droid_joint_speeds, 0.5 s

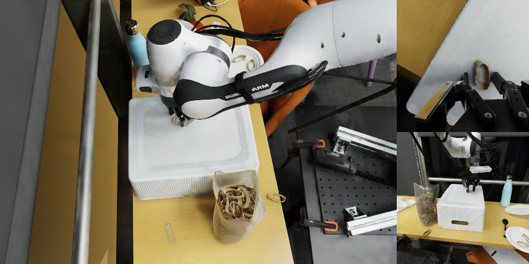R joints -10 46 1 -74 -1 120 -53, 734 -115 167, -2 1 -100, -70 71 2, 49. Camera 640 332 985, 4 -44 -90, -100 -6 -1

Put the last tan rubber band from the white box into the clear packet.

[0.00, -0.02, 0.00, -0.03, 0.00, 0.01, 0.00, 0.95]
